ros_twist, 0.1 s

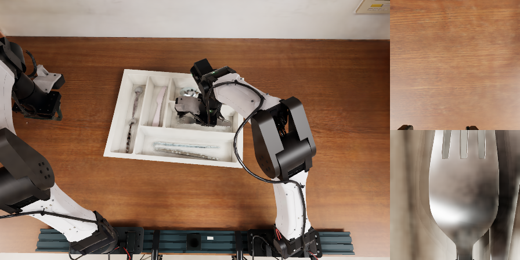R 373 -13 33, -2 20 -98, 100 -8 -4, 8. L 317 402 168, -1 0 -100, -8 -100 0, 25. Camera 15 2 801, 39 1 -92, 1 -100 0

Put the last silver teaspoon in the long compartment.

right_twist: {linear: {x: 0.001, y: 0.004, z: 0.000}, angular: {x: 0.00, y: 0.00, z: 0.00}}
right_gripper: {position: 0.000}
left_twist: {linear: {x: 0.000, y: 0.000, z: 0.000}, angular: {x: 0.00, y: 0.00, z: 0.00}}
left_gripper: {position: 0.025}
